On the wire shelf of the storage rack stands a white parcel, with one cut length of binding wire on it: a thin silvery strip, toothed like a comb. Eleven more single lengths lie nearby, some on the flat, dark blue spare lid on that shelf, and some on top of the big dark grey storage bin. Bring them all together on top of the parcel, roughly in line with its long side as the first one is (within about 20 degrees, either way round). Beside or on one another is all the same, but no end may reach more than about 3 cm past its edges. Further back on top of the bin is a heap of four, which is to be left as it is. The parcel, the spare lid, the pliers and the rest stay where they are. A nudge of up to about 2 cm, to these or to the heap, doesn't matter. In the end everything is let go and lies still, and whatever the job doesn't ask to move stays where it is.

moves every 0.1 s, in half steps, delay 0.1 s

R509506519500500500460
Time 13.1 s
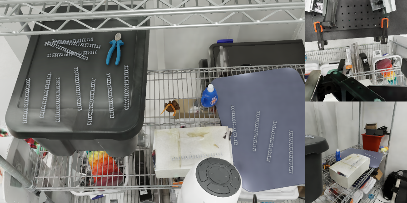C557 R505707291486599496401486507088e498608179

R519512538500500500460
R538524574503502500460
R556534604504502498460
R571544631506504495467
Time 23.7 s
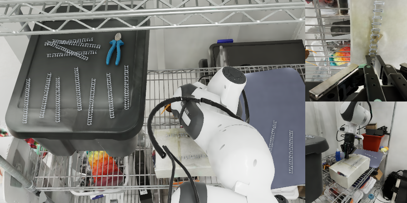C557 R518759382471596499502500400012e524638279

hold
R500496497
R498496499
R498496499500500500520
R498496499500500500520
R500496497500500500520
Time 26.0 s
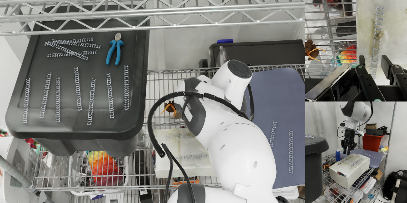C557 R523751386472596504496503400032e524636278

R632492586495584507500
R633512596495596507500
R632532604496602509500
R631544610497606508500
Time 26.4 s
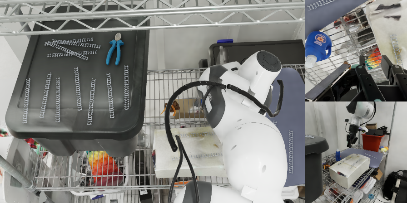C557 R544746396475596515456503410032e527640279

R619574609501608506500
R607602605502608504500
R568632580502608504500
R537648558502608504500
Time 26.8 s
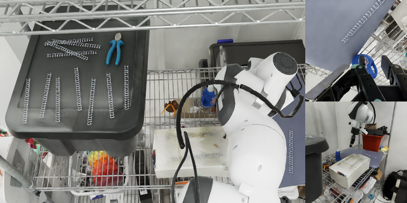C557 R562752408484595526416501445032e528653285

R514644539502596504500
R504630530502586504500
R503604524502566501500
R507588522502550501500
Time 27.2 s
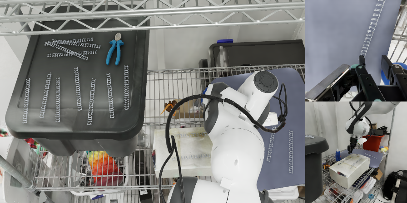C557 R564771413497595531401501489032e524666290

R508570520502530501500
R507562517502518501500
R507552515500512503500
R506546512500508503500
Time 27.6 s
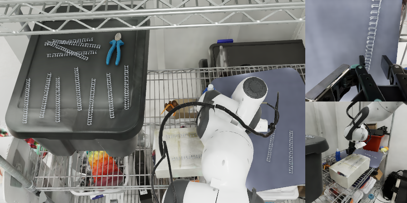C557 R564779414502595532400501503032e522673292

R503538510500508503500
R503534507500506503500
R502530504500506503500
R502528501500506503500
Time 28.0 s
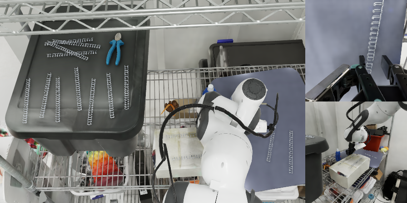C557 R565781415502595533400501504032e522676293

R502526501500506503500
R502526501500506503500
R502524501
R502518501
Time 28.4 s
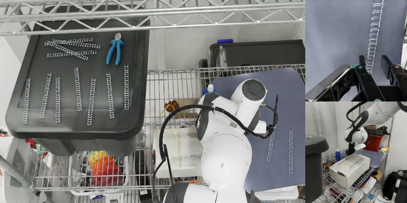C557 R565783415502595532400501505032e522677293

R502510504
hold
R500496503
R499494502
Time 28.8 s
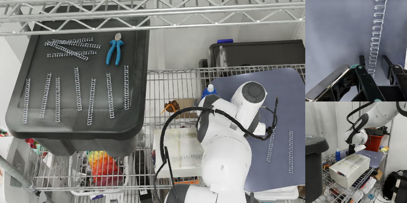C557 R565785416502594533400500507032e522680293

R498496499
R498498496
R499500494
R499500494
R500500493
R499500494
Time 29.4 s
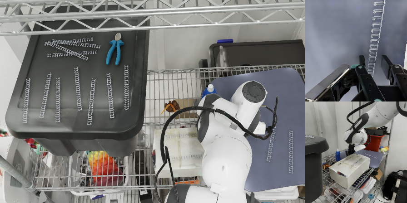C557 R565784416502594534400500507032e522680293

R499500494
R499502494497500500468
R499504494497500500468
R499504494497500500471
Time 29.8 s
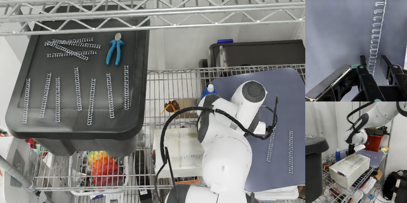C557 R565784416502594533400500506024e522680293

R498502496497500500481
R498502496499500502488
R498502496499500502488
R498478496499500502488
R498454496
R498406496497488500490
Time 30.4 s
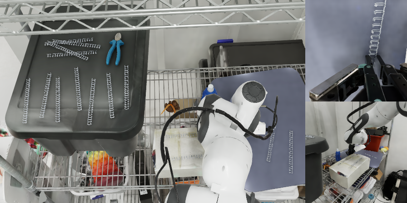C557 R565784416503594533400500506012e523679292

R496366495497476500490
R484330484496452502490
R474314472496432502490
R429344437496414502490
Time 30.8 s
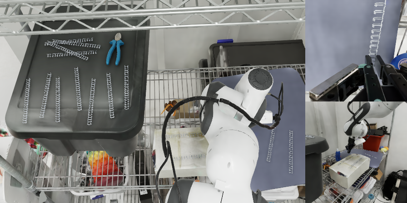C557 R565767418499594533400501494012e524669291

R388382409497402500490
R351434385497394500490
R331468368496392499490
R330488360497392498490
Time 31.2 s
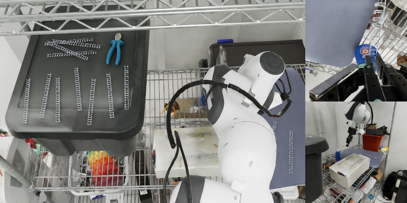C557 R551749410483594529414500449012e525649284

R336492357500392497490
R353492364500392497490
R369490373501392498490
R395496392501404498490
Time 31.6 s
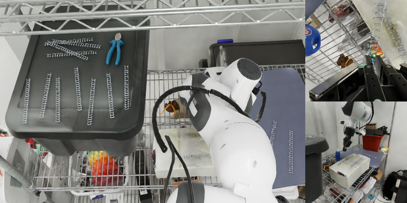C557 R524749393470594514454499411012e523636278

R414504410503416500490
R443520432503438500490
R461532451504454501490
R484536471504472501490
